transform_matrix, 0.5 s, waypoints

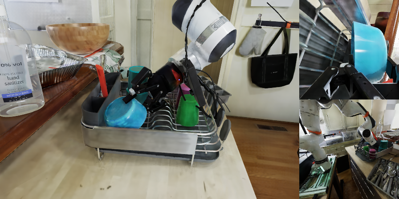R 647 198 142, 51 70 -49, 29 39 87, 49. Camera 422 630 405, 33 -83 -44, -92 -39 4
matrix: -0.806 0.292 0.514 0.647 0.591 0.394 0.704 0.198 0.003 0.872 -0.490 0.142; gripper: 0.049

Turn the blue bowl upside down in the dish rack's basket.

matrix: -0.806 0.294 0.514 0.644 0.592 0.394 0.703 0.198 0.004 0.871 -0.491 0.143; gripper: 0.009
